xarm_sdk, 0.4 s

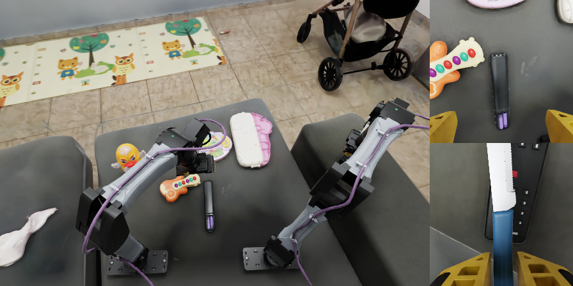R 284 -509 230, 11 -11 -99, -61 -79 2, 17. L 268 19 178, 16 -22 -96, -2 -98 22, 71. Camera -109 -17 935, 54 -3 -84, -3 -100 1
right.set_servo_cartesian([283.6, -509.0, 230.1, 178.9, -8.7, -37.6])
right.set_gripper_position(156)
left.set_servo_cartesian([267.9, 19.2, 177.7, 167.4, -9.3, 1.1])
left.set_gripper_position(650)

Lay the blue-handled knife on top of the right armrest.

right.set_servo_cartesian([239.3, -545.1, 238.2, 179.7, -11.4, -36.0])
right.set_gripper_position(0)
left.set_servo_cartesian([253.0, 16.2, 132.4, 174.4, -6.6, 2.1])
left.set_gripper_position(644)
